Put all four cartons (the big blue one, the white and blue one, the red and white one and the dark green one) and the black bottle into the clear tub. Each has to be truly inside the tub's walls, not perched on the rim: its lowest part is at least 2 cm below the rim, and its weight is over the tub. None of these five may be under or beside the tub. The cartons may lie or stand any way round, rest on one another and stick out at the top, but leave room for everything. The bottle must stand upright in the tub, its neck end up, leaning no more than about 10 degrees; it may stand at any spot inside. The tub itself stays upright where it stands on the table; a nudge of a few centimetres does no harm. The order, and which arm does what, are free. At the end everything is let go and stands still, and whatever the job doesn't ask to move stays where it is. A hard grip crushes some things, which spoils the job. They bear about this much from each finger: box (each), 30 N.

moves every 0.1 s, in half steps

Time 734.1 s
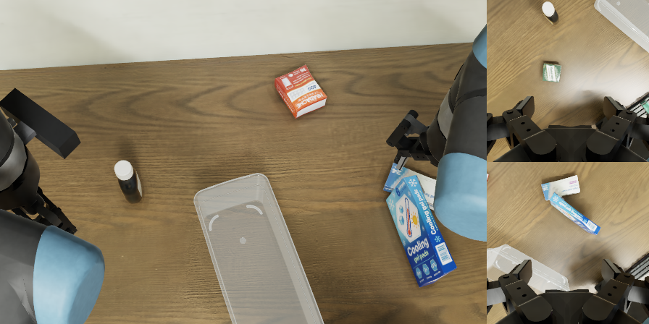C565 R563679324501600498578498438085 L437680314499600497580499440085

R500514526500496500500
R499546582502484502500
R492580630502474502500
R489580620502476504500
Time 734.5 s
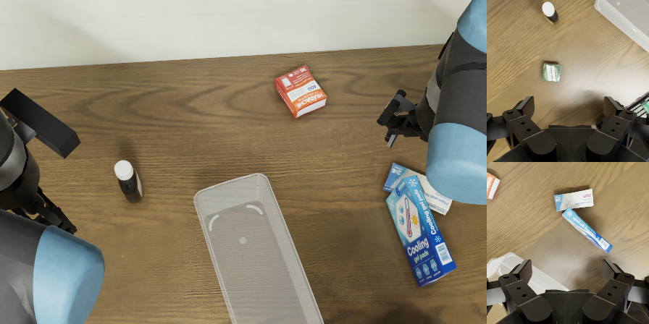C565 R562687339500600499584499446085 L437680314499600497580499440085

R490546564500488502500
R495514516
hold
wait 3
R510512501500496500500
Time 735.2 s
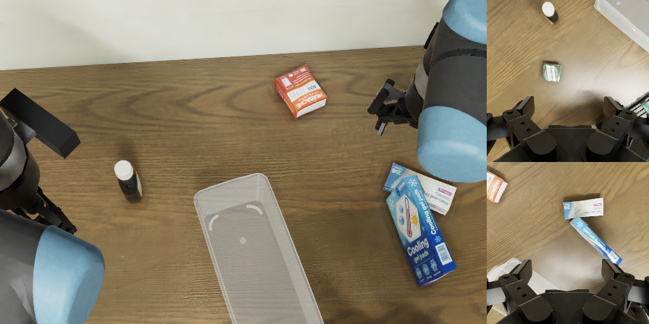C565 R562691344500600500586500449085 L437680314499600497580499440085

R538534502500492500500
R574564502500484500500
R600586498500480500500
R607594490500478500500
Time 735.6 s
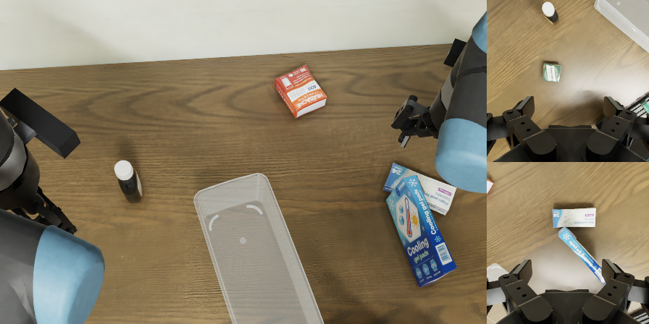C565 R575702344500600500591500458085 L437680314499600497580499440085

R595584484500480500500
R565558484500486500500
R531530490500494500500
R508510496
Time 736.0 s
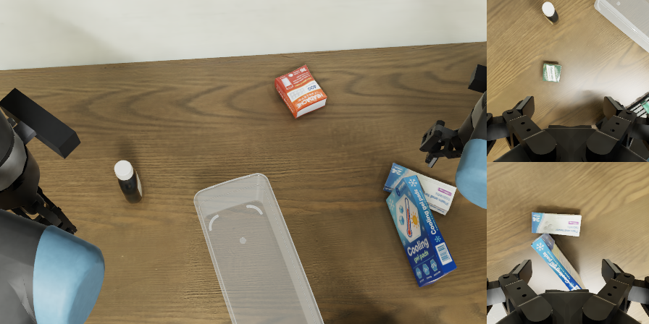C565 R585711342500600501594500465085 L437680314499600497580499440085

R500504498
R502504498
R502504498
R500504498
hold
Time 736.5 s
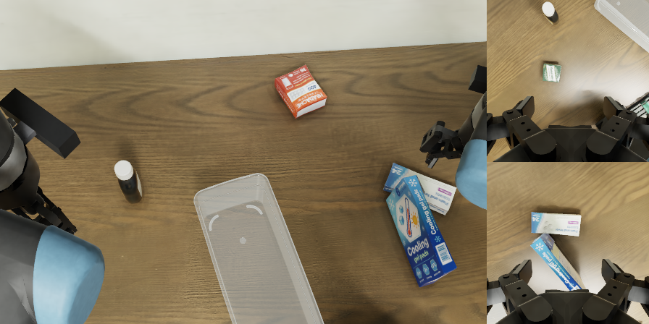C565 R585711342500600500594500465085 L437680314499600497580499440085

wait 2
L502500504
L509498515500508500500
L518496531500516500500
L529496550500526500500
L540496567500532500500
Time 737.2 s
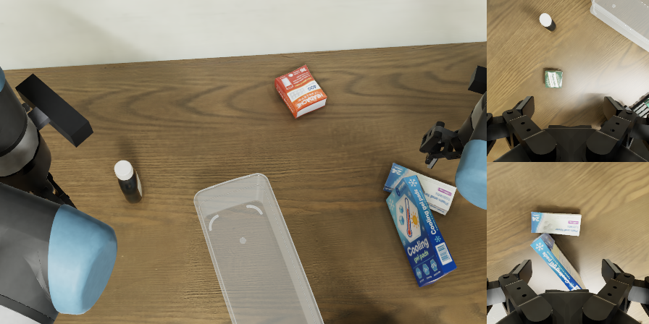C565 R585711342500600500594500465085 L440679320499600497573499431085

L551498581500540498500
L562502596500546498500
L572508606500552498500
L583516615502556500500
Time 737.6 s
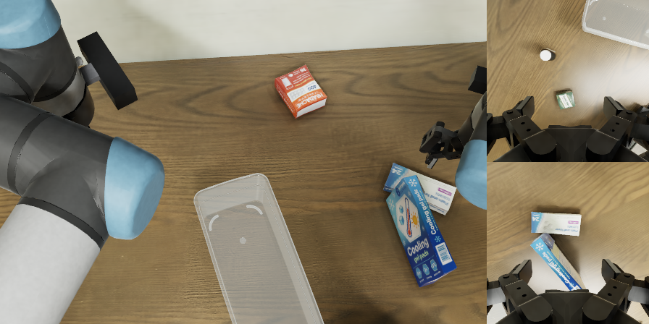C565 R585711342500600500594500465085 L451680337500600498550498413085

L593526622502562498500
L601536626500564498500
L609548629500568498500
L615560627500568500500
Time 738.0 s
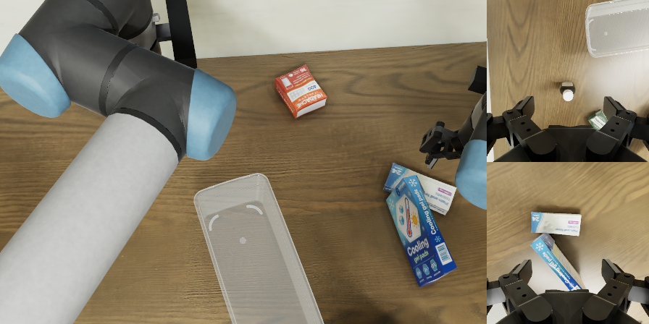C565 R585711342500600500594500465085 L469687360500600498511498401085

L621572623502570500500
L625582620500570500500
L626594612500570498500
L624604604500568500500
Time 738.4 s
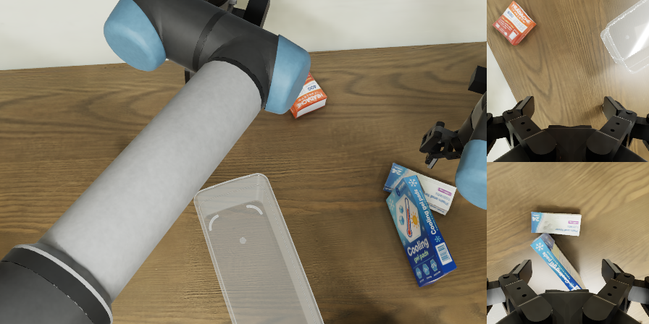C565 R585711342500600500594500465085 L492702381500600499468499405085

L621610591500566500500
L617612581500564500500
L610614569500562498500
L603612558500556498500
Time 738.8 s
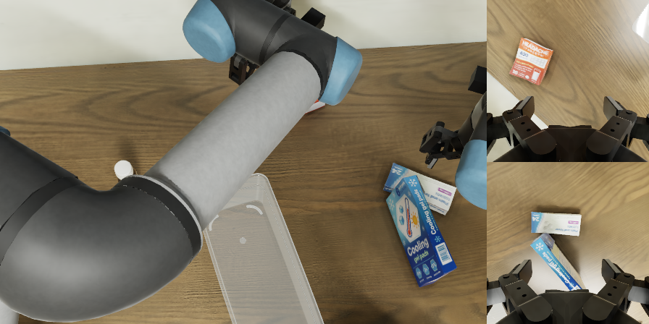C565 R585711342500600500594500465085 L512722396500600499433500425085

L593608548500552500500
L582600539500544500500
L568588530500538500500
L555574521500530500500
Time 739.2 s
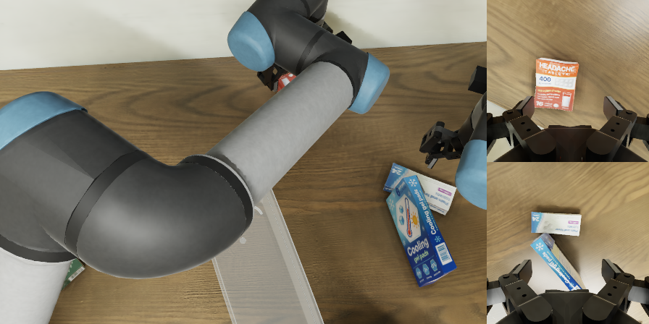C565 R585711342500600500594500465085 L526739403500600500416500446085

L541556514500524500500
L526536508500514500500
L512518503500506500500
L504508500
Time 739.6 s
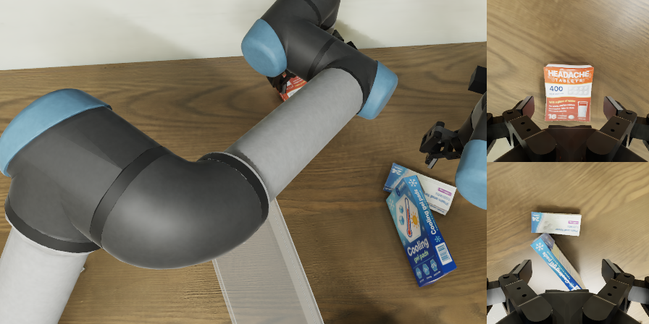C565 R585711342500600500594500465085 L530744404500600500412500453085

L502504498
L502504498
L502504498
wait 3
L500512500
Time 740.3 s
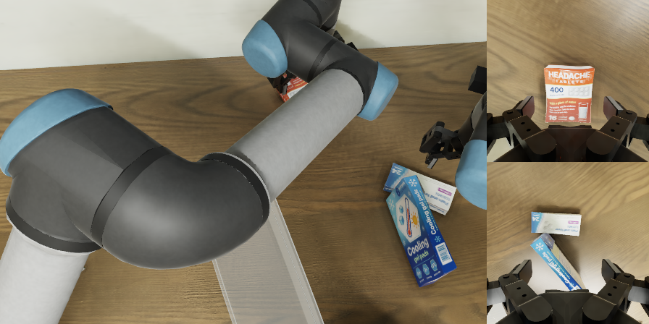C565 R585711342500600500594500465085 L530745404500600500412500453085

L500524502500502500500
L498534502
L498536500
L496536500
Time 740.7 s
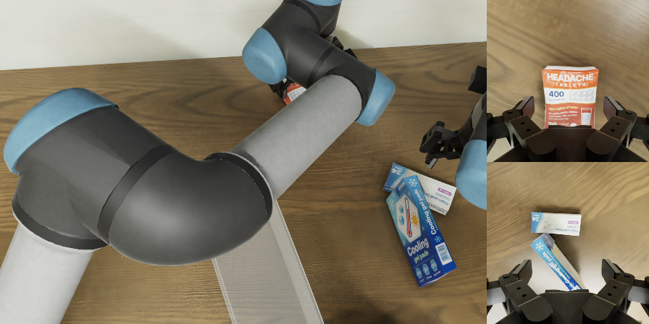C565 R585711342500600500594500465085 L531750404500600500411500454085

L496532500500502500500
L496526500
L496520500
L498512500500500502477
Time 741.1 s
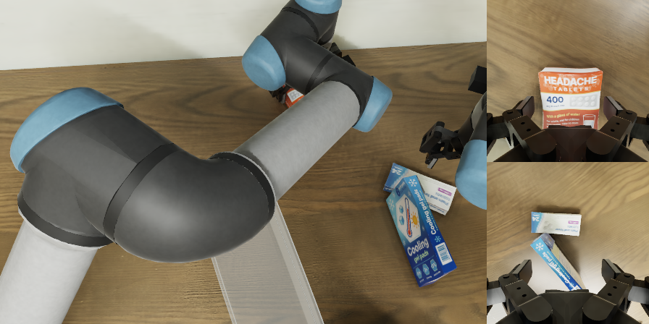C565 R585711342500600500594500465085 L531754405500600500411500455084

L496508500500500502477
L496504498500500500479
L498502498500498500494
hold
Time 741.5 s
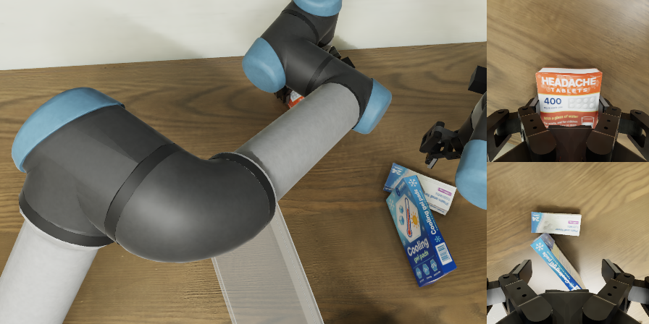C565 R585711342500600500594500465085 L531755404500600500411500455062

hold
hold
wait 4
L498474500
L498450498
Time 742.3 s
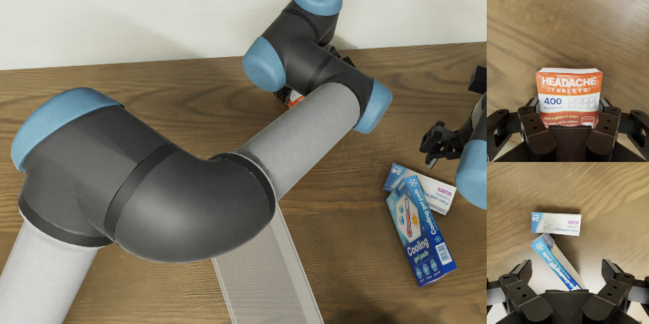C565 R585711342500600500594500465085 L530753404499600500411500455062

L493424482500518500500
L488416465500534500500
L492440471500530498500
L497470488500512498500
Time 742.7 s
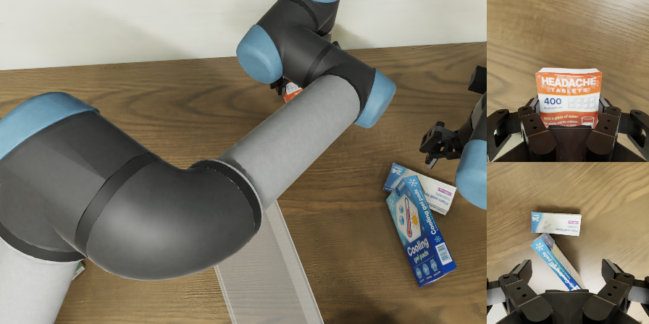C565 R585711342500600500594500465085 L528741400500600500405500468062

L502494500
L502496500
L502496500
L502496502
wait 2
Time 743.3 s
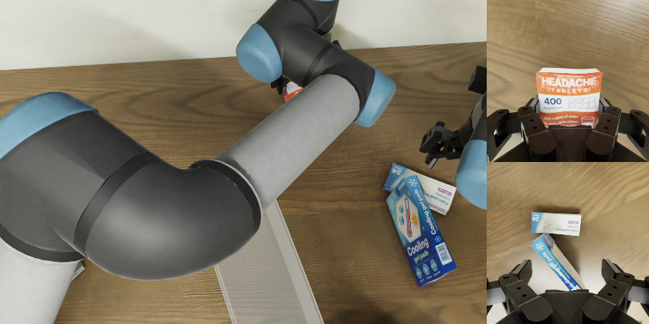C565 R585711342500600500594500465085 L528741400500600500405500468062

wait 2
L500496496500502500500
L499490486500510500500
L498482470500520500500
L497476454500532500500
L494468440500540500500
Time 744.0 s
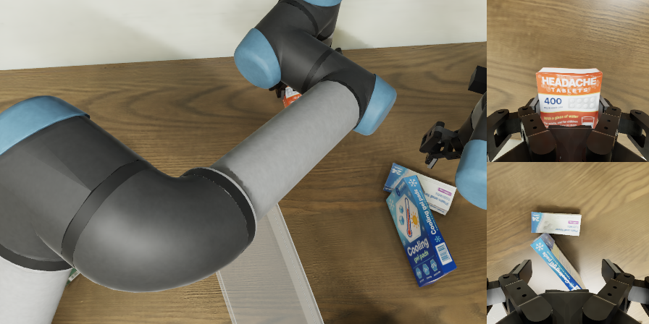C565 R585711342500600500594500465085 L528738394500600500402500481062

L490464425500548500500
L485460413500554500500
L482460405502560500500
L474460396502566500500
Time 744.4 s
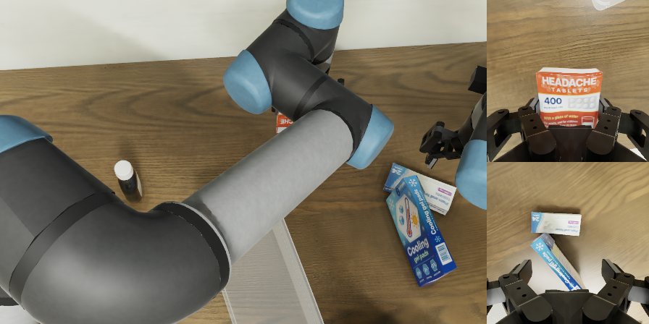C565 R585711342500600500594500465085 L525731378500600500401500516062

L468464392500568500500
L463470388500570500500
L459474387500570500500
L455480387500570500500
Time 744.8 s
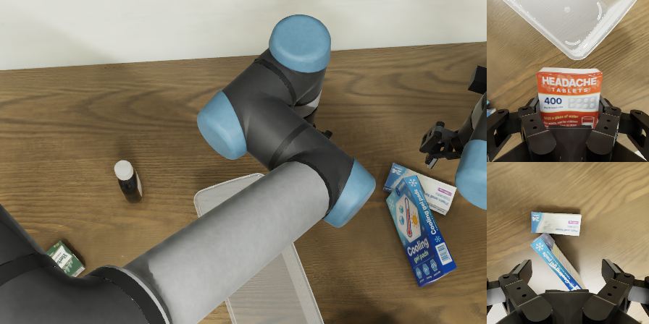C565 R585711342500600500594500465085 L518725358500600500417500557062

L452484393500568500500
L452492399500564500500
L451496407500560500500
L455502415500554500500
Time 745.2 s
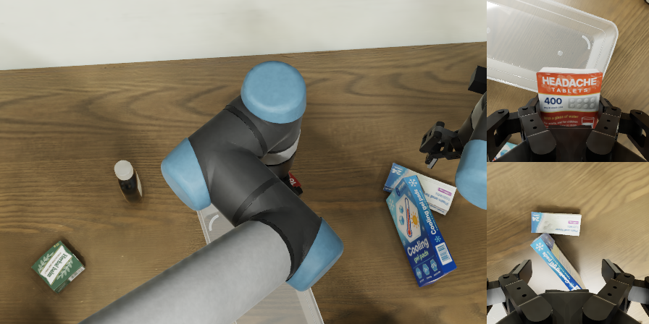C565 R585711342500600500594500465085 L510723340500600500446500584062

L458504427500546500500
L465506442500538500500
L473504456500528500500
L484504473500518500500
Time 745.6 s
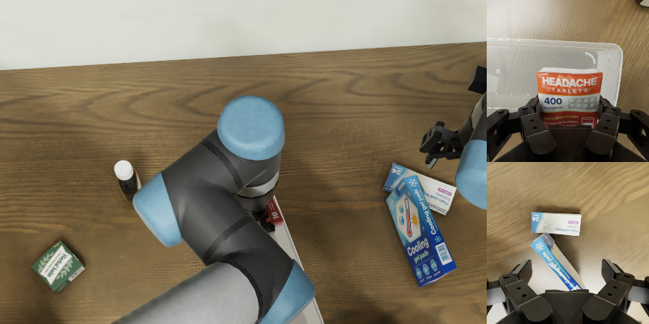C565 R585711342500600500594500465085 L504724330500600500466500594062

L493502488500508500500
L498502496
hold
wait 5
L500514500
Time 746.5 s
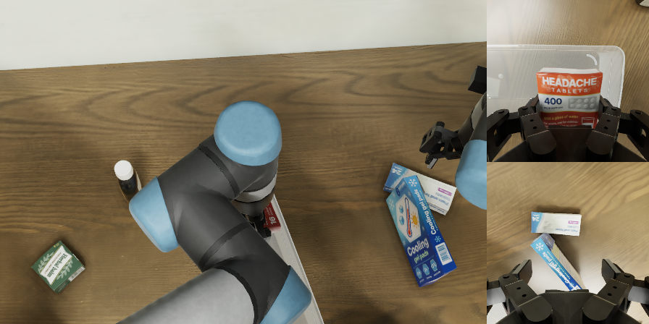C565 R585711342500600500594500465085 L503724329500600500468500595062

L500526500
L500534500
L500534500
L498536500
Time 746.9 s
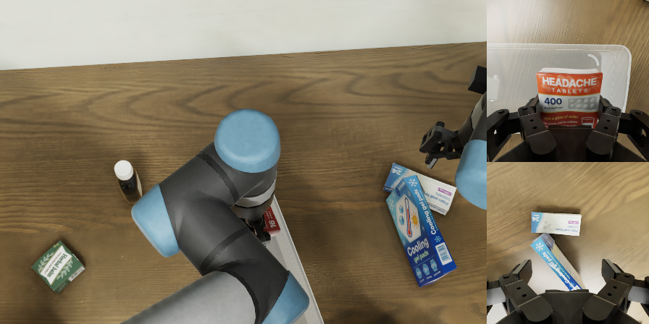C565 R585711342500600500594500465085 L503729329500600500468500595062

L498536498
L498536498
L498536498
L498528500
